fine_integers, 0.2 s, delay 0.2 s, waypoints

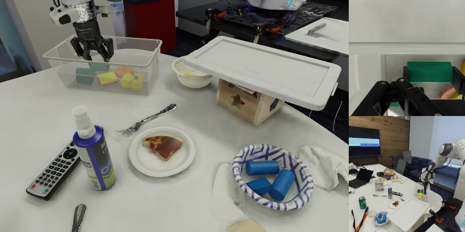R 556 -303 31, -10 -4 -99, -61 79 3, 60. Camera 844 420 405, -51 -57 -65, -74 67 0
55597,-30277,3148,9839,-28721,50,6000

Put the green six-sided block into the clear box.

56075,-30528,3049,9701,-28852,564,1943
